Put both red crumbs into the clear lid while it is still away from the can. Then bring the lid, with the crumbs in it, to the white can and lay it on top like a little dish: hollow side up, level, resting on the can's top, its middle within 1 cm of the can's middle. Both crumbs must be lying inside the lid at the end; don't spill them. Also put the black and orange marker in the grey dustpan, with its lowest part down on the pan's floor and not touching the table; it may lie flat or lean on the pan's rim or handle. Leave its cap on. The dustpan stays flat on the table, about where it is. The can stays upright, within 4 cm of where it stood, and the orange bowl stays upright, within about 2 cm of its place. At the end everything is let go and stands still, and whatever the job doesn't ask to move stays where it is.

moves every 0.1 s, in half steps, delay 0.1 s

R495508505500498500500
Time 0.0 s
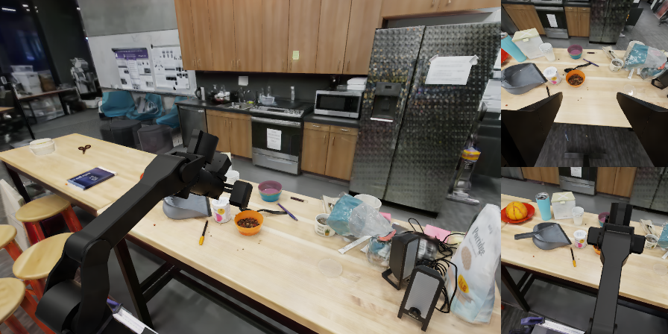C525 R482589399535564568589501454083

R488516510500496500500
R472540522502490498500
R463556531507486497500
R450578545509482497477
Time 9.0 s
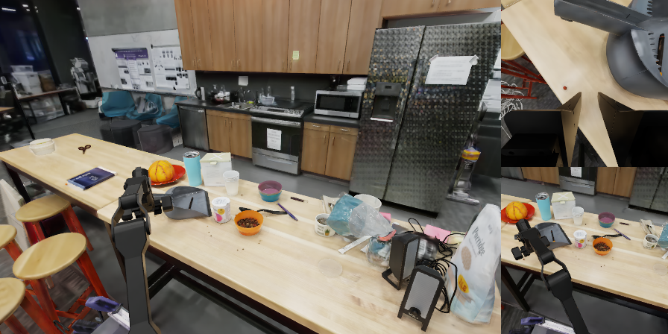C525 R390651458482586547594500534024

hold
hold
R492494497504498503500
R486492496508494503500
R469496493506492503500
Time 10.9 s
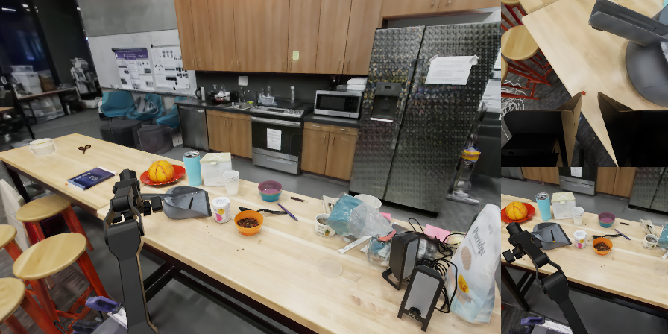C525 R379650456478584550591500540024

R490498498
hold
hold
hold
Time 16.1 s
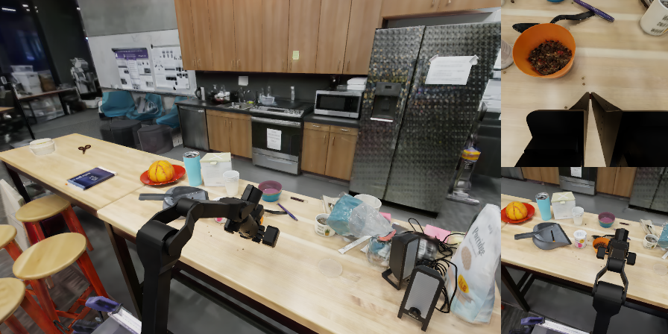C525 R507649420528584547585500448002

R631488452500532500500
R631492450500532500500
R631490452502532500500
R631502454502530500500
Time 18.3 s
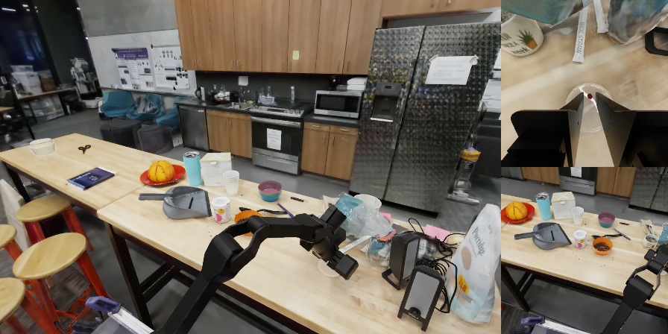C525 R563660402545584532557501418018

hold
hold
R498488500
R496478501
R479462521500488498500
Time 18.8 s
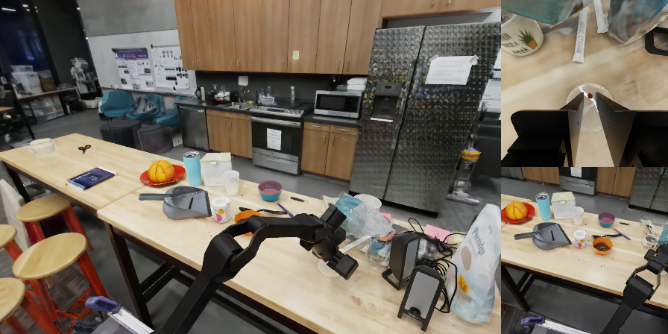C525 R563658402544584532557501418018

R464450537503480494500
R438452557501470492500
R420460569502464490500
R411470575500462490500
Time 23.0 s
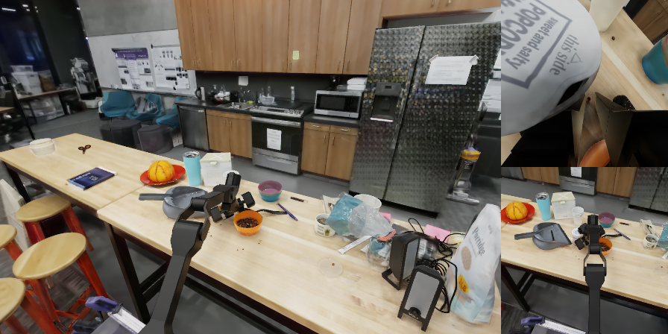C525 R476661476504577563591472529011

R498512498
R499512496
R501512496
R501512496
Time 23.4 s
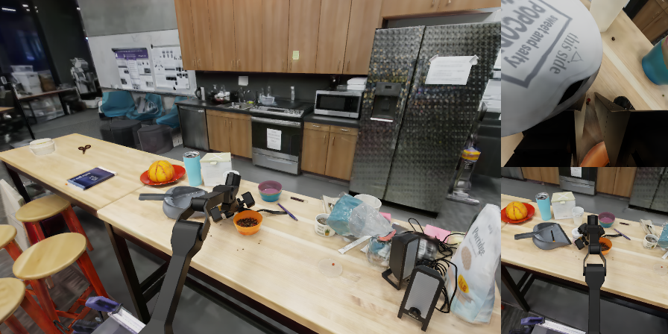C525 R476661476504577564591471529011

R501510496
R501510496
R502508498
R502508498
R500506498
R500506498
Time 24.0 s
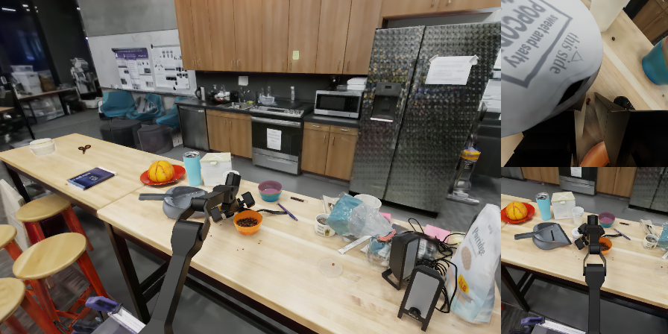C525 R476661476504577564591471529011

R500506498
R500506498
R502506498
R500506498
R498506498
R502506498
R500508498
R502506498
R503506496
R503504494
R501506494
R501506496
R500506498
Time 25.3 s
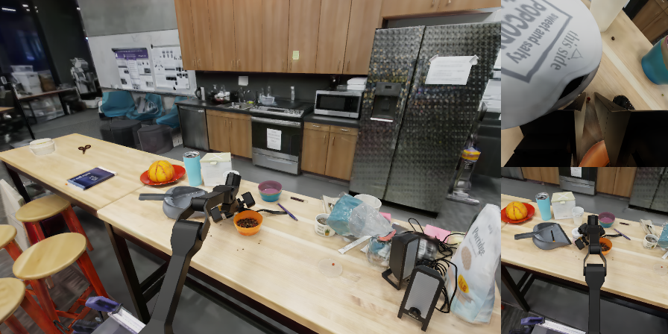C525 R476661475504577564591471529011

R502508498
R500508498
R500506498500500500495
R500506498500500500495
R500506498498500502495
R496508497
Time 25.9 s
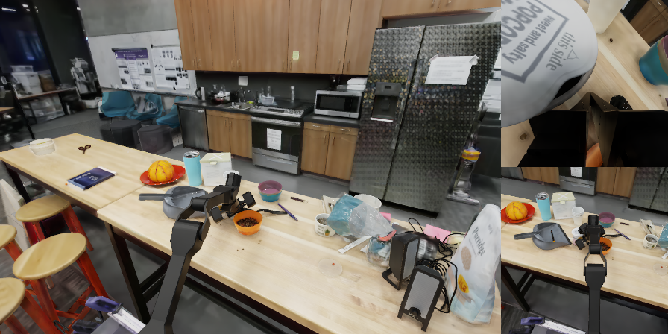C525 R477660476505576564591470529001

R500498498500500500496
R499490496
R499486484
R500478474
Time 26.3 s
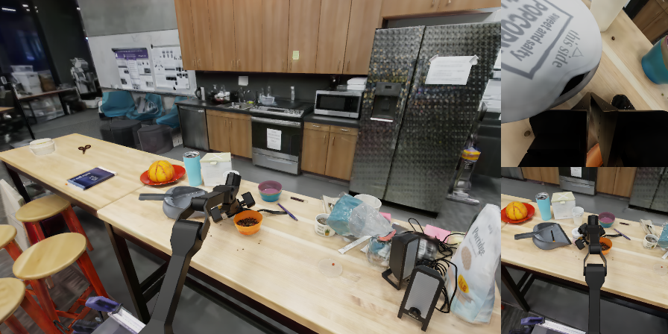C525 R476661474504578563591472529000

R507462469
R515442468502502500505
R512442478
R508452487
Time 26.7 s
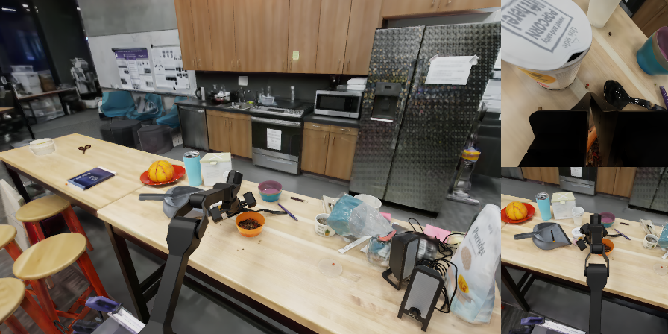C525 R478654467504579561592474528000

R502472498
R502482502
R501488504
R502488502
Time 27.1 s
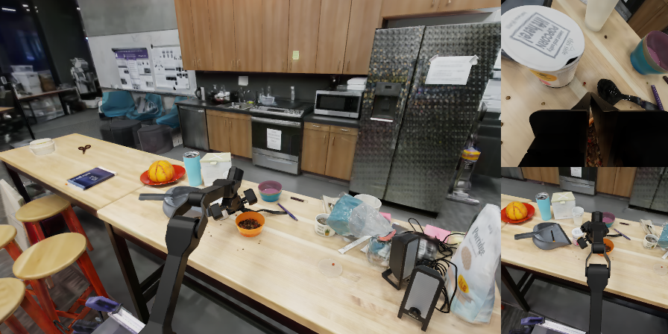C525 R478652467504579561592474528000

R500488502
R500492502
R500496502
R500496502
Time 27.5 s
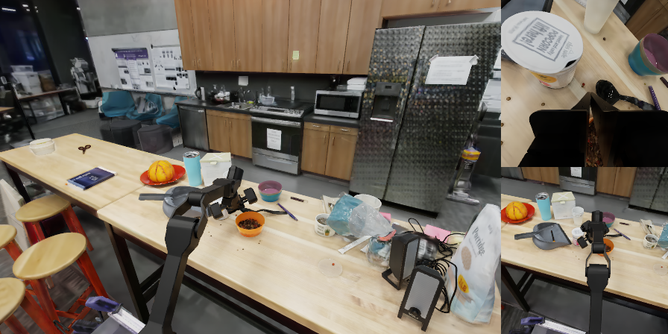C525 R478650467504578562592473528000

hold
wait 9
R495508507500500500516
R492516513498502500516
R489522521498504502512
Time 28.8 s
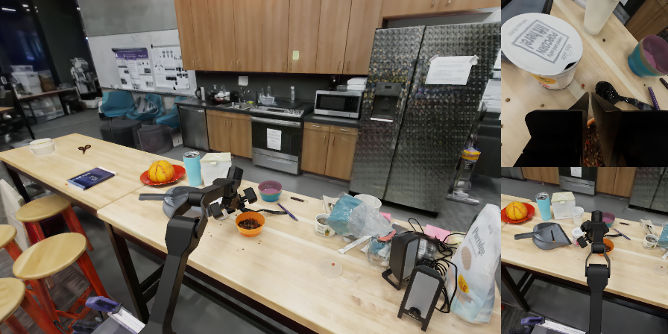C525 R478652468504578562592473529016

R490524525
R492522523499504504500
R497522520497506504500
R498518516498506502500
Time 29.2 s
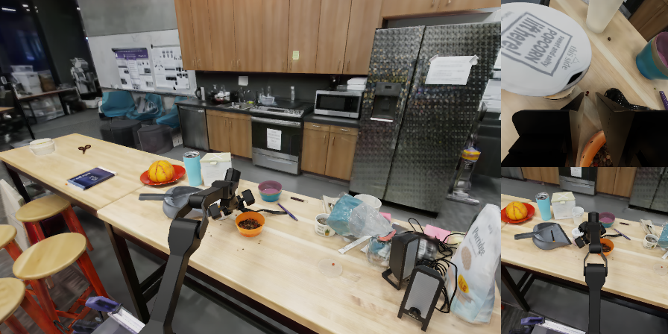C525 R476656473504579561593475526016

R500518514498506502500
R498518510
R503518507497504504500
R501518504
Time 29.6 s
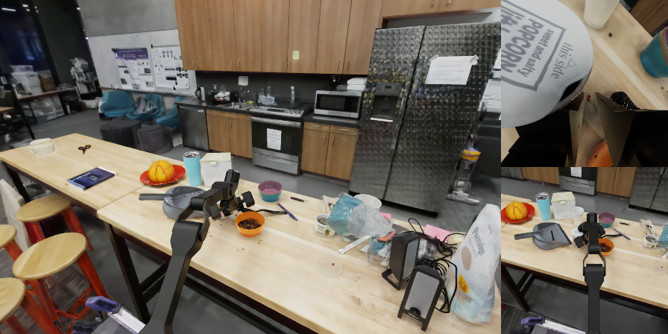C525 R476660475506580560594475524016

R504518503
R502518500500502500495
R502516500500502500495
R500510500
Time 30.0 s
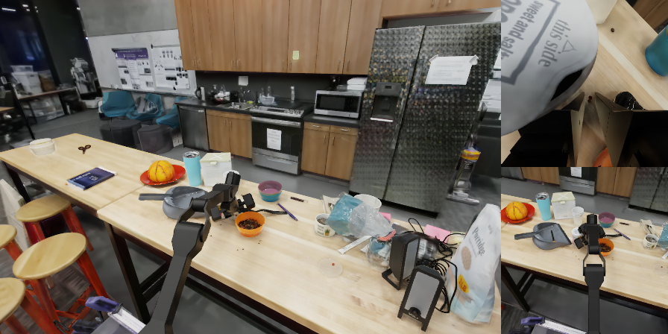C525 R476662475506580560594476523009

R500506498
R500506498
R500506498
R500508498
R500506498
R500504498
R500504498
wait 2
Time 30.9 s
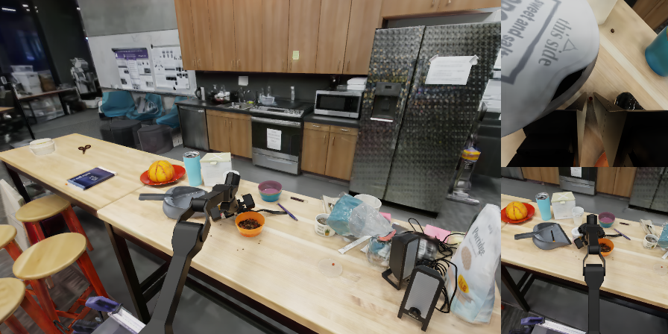C525 R476662475506580560594476523009

R502504500
R502504500
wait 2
R500504500498500500496
R500504500
R500502500500500500495
hold
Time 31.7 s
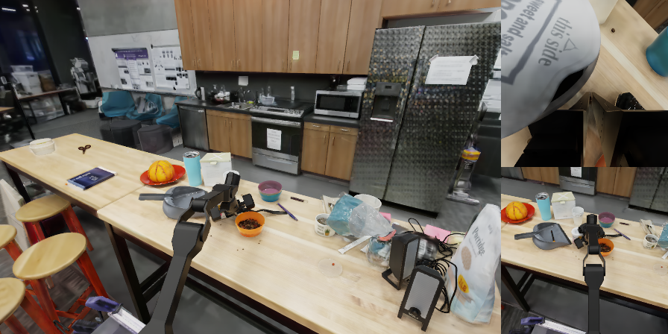C525 R476662476506580560594476523003

R502504500
R502504500
R502502500500500500505
R500492500
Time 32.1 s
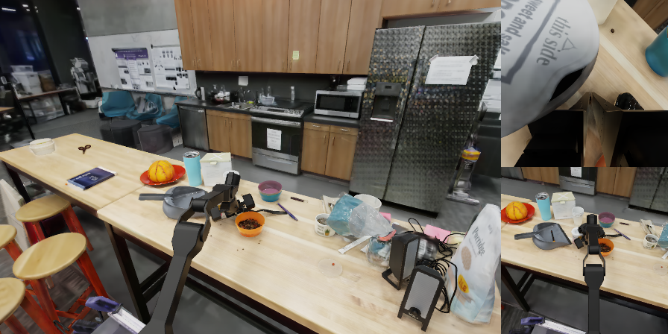C525 R476662476506580560594476522003

R498484498
R497474493
R494462489
R500450474502500500505
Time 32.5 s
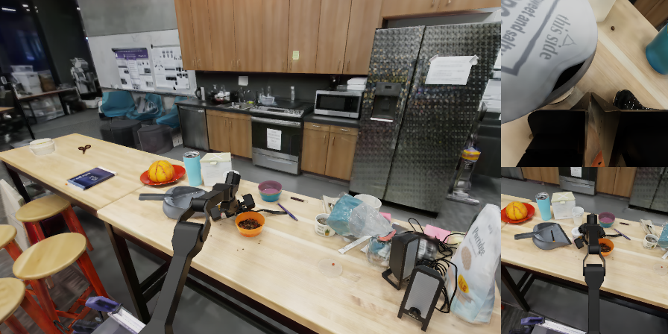C525 R476661474506581558595477523001

R508440461
R511452465
R510464475
R504478490
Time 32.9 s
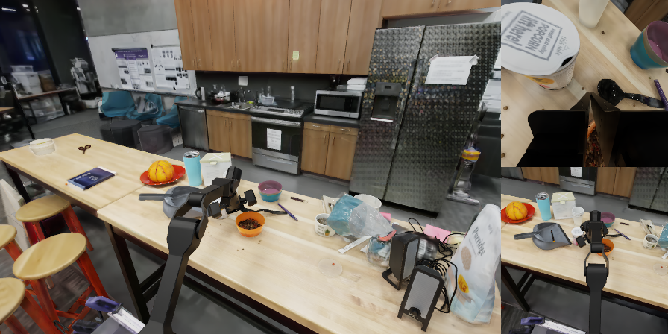C525 R479652467507581559595477521000

R500486498
R497490504
R497490504
R497490504
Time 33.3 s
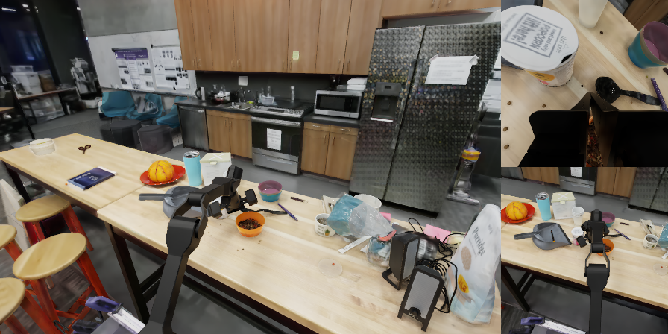C525 R479651467506581559595477521000

R497490504
R500492502
hold
R500496500
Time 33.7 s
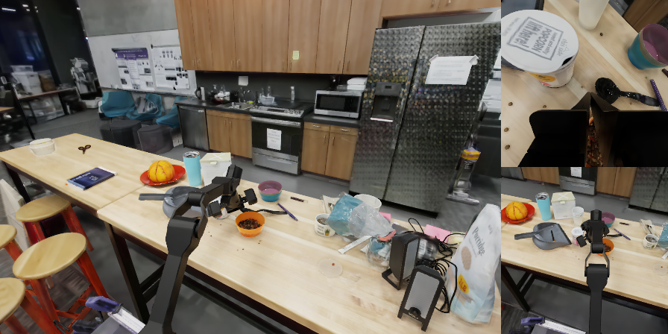C525 R479650467506580559595477521000

hold
hold
hold
hold
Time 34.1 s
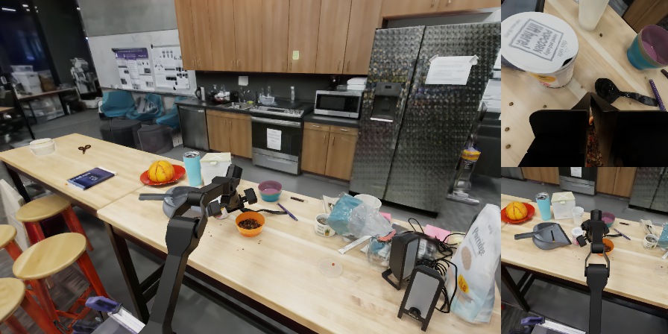C525 R479650467506580559595477521000

R498500498500504500500
R497500493500510500500
R492500487500522502500
R491500480499532504500
R489500478501536504500
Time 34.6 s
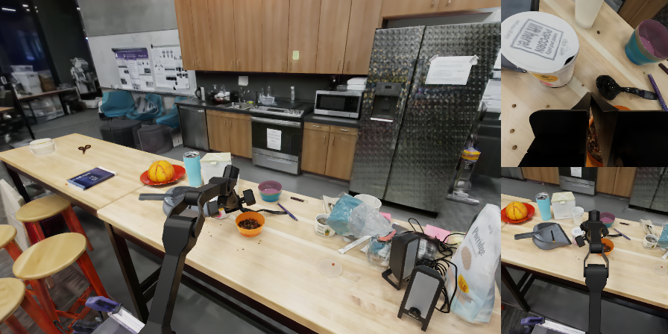C525 R477650465514581558597477509000

R490500476502536502500
R490502476502536502500
R488502476499534504500
R491502482499526504500
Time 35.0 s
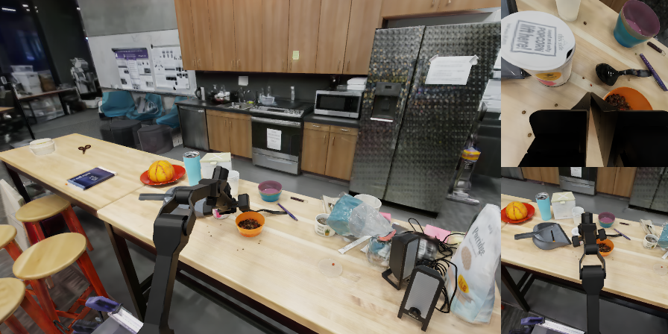C525 R475650460527580553596478485000

R496500487502518502500
R497502493500508500500
hold
hold
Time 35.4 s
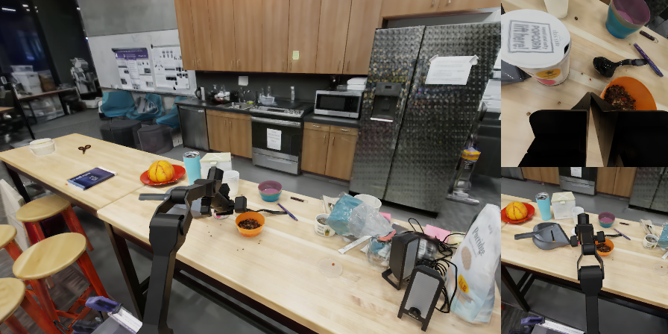C525 R474650459531580551595478478000

hold
hold
R505508505500502498514
R506516513503502496506
R515530523503502492505
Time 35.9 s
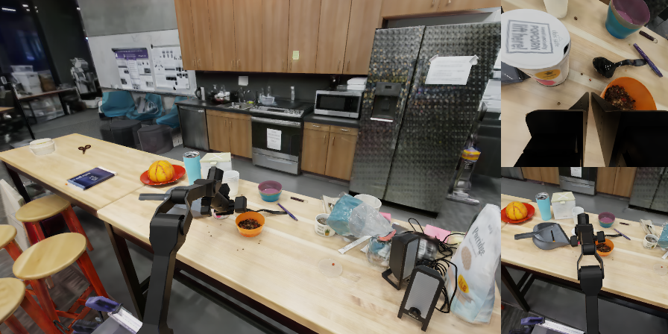C525 R475651460532580551594477477010

R518540529504502490500
R519538531503500492509
R520532529501500494500
R517520523501500496505
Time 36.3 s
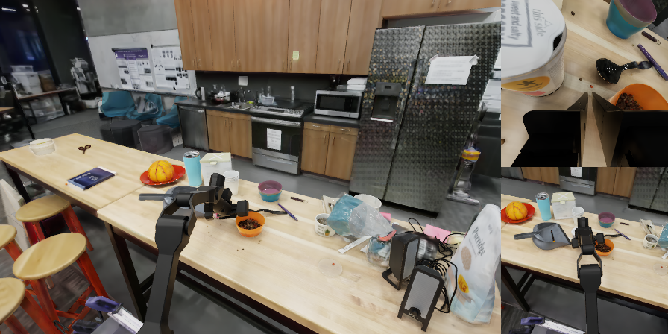C525 R478659465536577553593472476007

R514514516
R507508509
R501502504
hold
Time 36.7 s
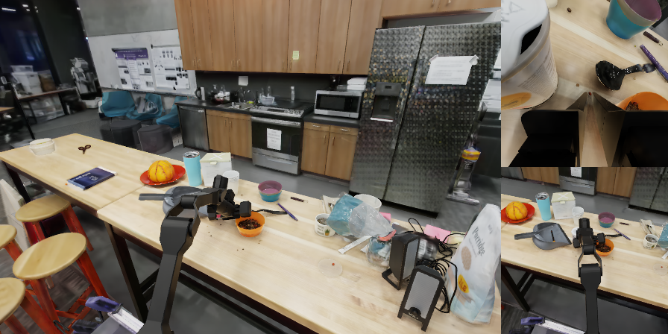C525 R480661467537577552593472476007

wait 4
R504500501
R506500503
R505502507
R505504509
R501504508
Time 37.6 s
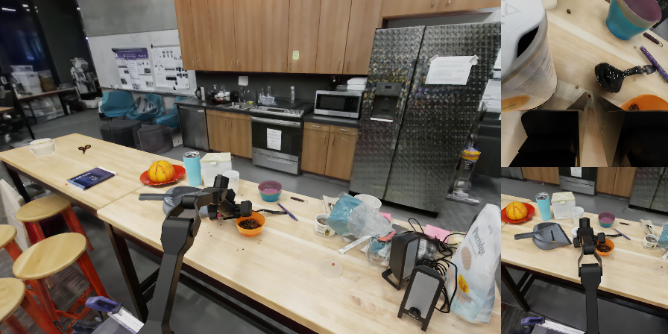C525 R481661469537576553593472476007

R503502507
R502504502
hold
hold
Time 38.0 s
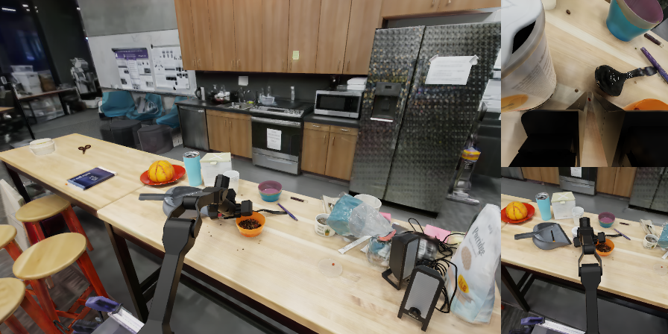C525 R481662470537576553593472476007

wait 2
R498502500
R498506498
R498504498
hold
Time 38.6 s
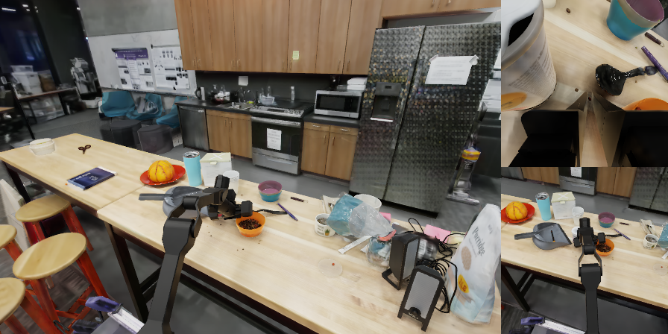C525 R481662469537576553593472476007

R500502500500500500496
hold
hold
hold
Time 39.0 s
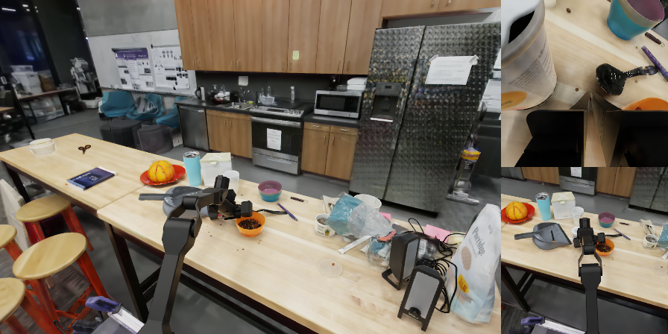C525 R481662469537576553593472476002

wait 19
R497488495
R493482491
R483464479
R474450472
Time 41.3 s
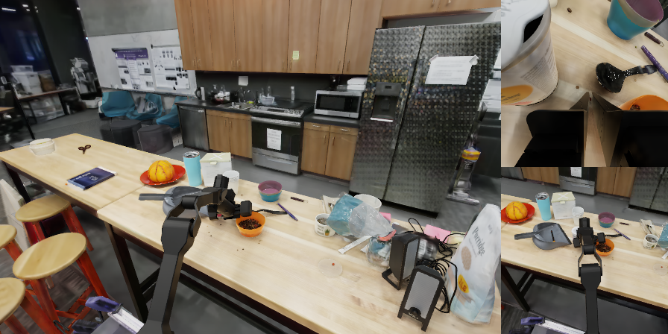C525 R480659467537577552593471477002

R476458474
R482468483
R493486491
R500494498
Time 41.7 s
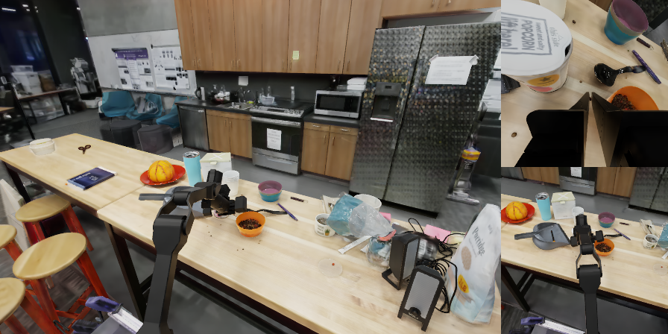C525 R476653464537577553593471477002

hold
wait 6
R494496489
R487490480
R477480452505508505500
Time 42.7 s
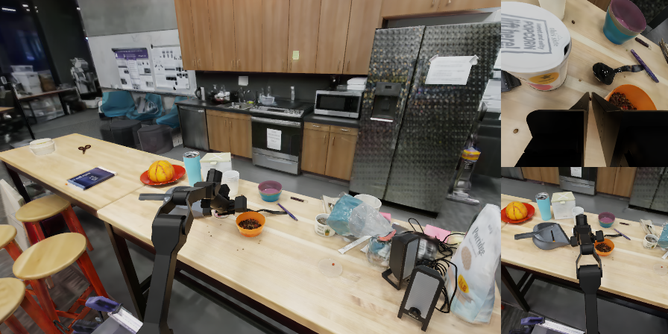C525 R475652462537577553593471476002

R470476433509514507500
R490482409513520510500
R514488395517524509500
R551498391517528509500
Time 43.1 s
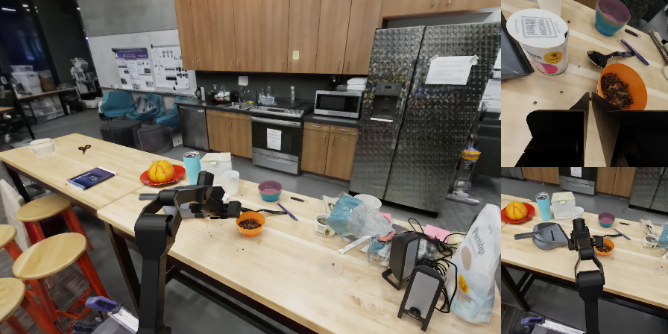C525 R473647445540574554590479463002

R575502396517528509500
R596502406517526507500
R603502411515526504500
R613502423514526504500
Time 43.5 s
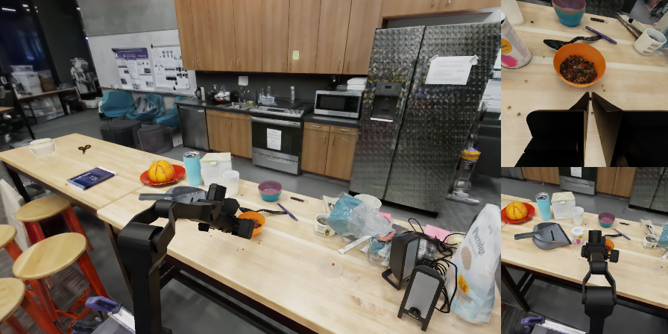C525 R491646426548570554581489443002

R618500429512524502500
R623502436510522502500
R627502441510522500500
R630504445510520500500
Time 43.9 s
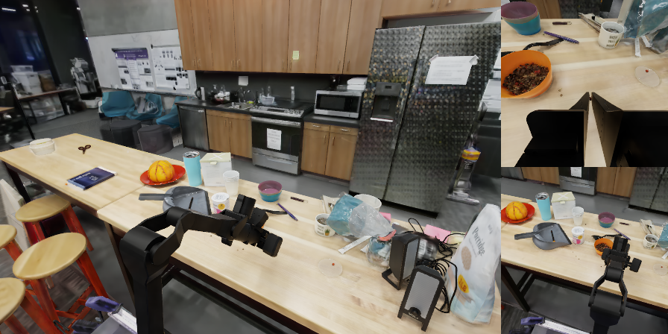C525 R516647413555566550570495429002

R631508450508518499500
R633514454506516499500
R632518456507514497500
R611528463506512499500
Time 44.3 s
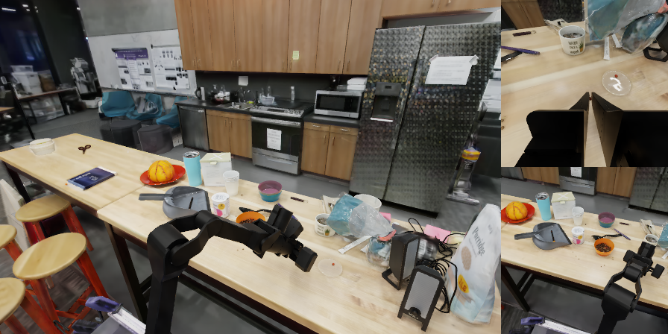C525 R542650403561564547561499421002

R590534468504510499500
R554534478
R531528485
R511514494
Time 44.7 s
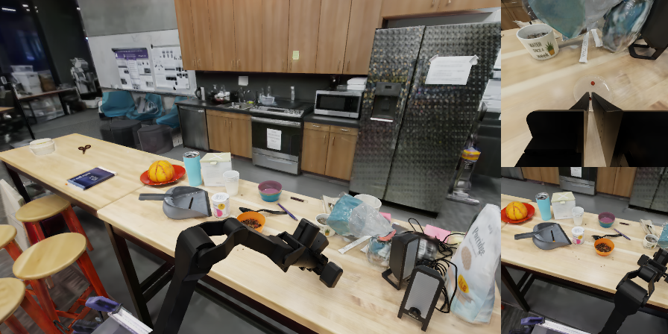C525 R555657398564563545557501418002

hold
hold
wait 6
R510504504
R519508507
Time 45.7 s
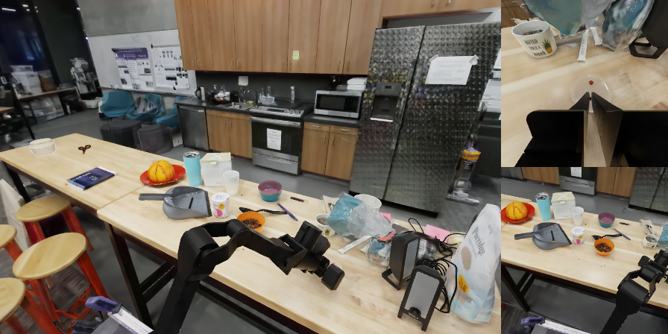C525 R556657398564563545557501418002

R519512511
R515518506
R508512503500502500516
R502504502500502500516
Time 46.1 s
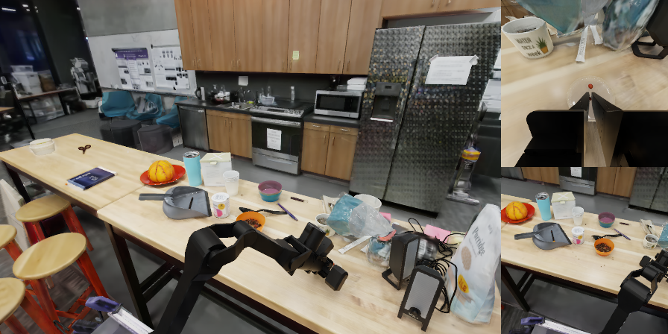C525 R559661399564563545557501418007

R500500500500502500511
hold
hold
hold
R502490500500500500514
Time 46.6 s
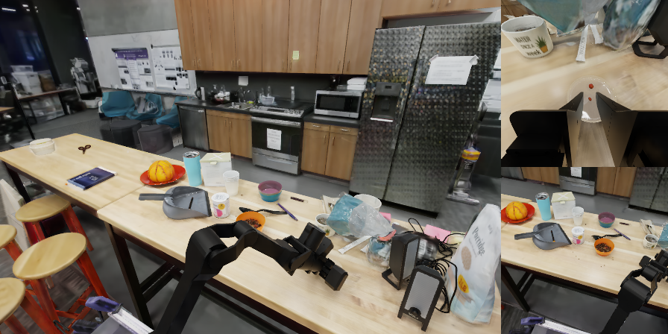C525 R559660400564563545557500418019

R502480500500500500514
R509480505500500500540
R515484510500500500540
R509494507500500500540
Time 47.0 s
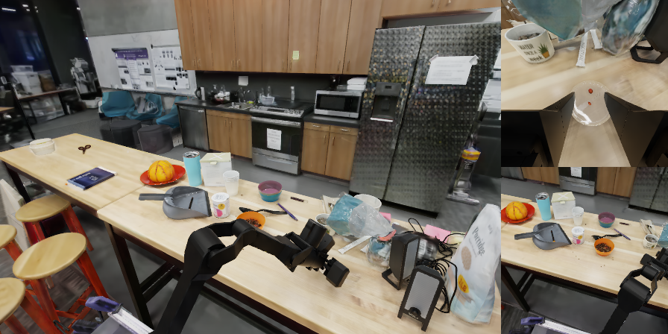C525 R561657401564562545557500418066

R504498503500500500519
R498504500500500502506
hold
hold
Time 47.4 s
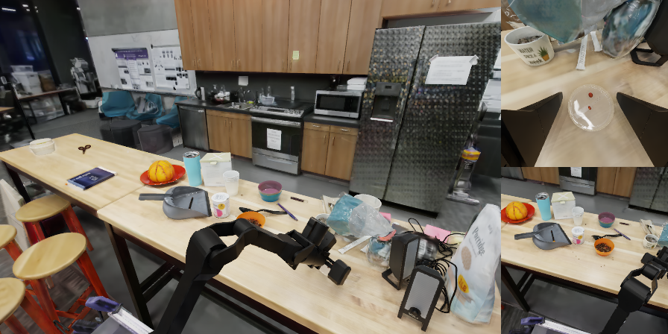C525 R561657401564563545557501418083

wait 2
R500514498
R503524494
R503528496
R502526498
